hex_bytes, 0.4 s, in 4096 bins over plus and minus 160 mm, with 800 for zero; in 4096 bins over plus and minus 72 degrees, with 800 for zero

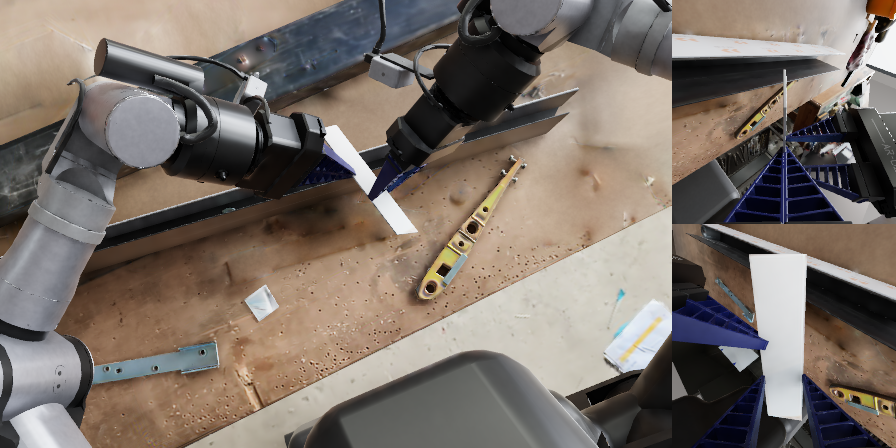R 58 717 180, -56 71 -42, 57 70 42, 40. L 15 709 200, 76 64 5, 57 -71 43, 2. Camera 891, 0 98 18, 100 0 0

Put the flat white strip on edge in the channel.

7F87FD75180B8077F375B7F68148137FB7FA7FDFFF
